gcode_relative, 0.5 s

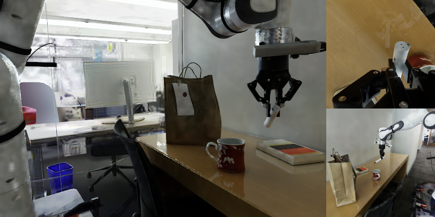R 628 -190 209, 3 -2 -100, -61 79 -3, 19. Camera 34 -491 297, 58 80 -12, 81 -59 -3

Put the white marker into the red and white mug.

G91 G1 X-22.2 Y57.2 Z0.8 A-5.2 B9.5 C4.0 S0.1
